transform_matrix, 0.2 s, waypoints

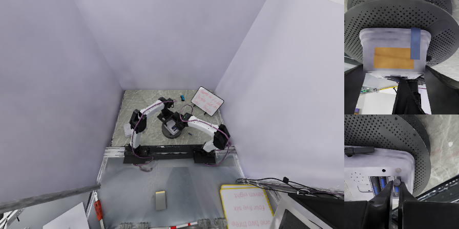R 193 -65 120, 28 -1 -96, -73 -65 -21, 10. L 248 12 121, -16 -14 -98, 68 -73 -1, 84. Camera -160 12 972, 50 -3 -87, 1 -100 3
right matrix: 0.621 -0.731 0.285 0.193 -0.760 -0.650 -0.013 -0.065 0.195 -0.208 -0.959 0.120; gripper: 0.010
left matrix: 0.714 0.681 -0.162 0.248 0.667 -0.733 -0.136 0.012 -0.212 -0.011 -0.977 0.121; gripper: 0.084

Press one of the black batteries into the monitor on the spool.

right matrix: 0.660 -0.729 0.178 0.183 -0.749 -0.655 0.094 -0.051 0.048 -0.196 -0.979 0.119; gripper: 0.000
left matrix: 0.709 0.694 -0.125 0.262 0.689 -0.720 -0.090 0.014 -0.153 -0.022 -0.988 0.095; gripper: 0.042
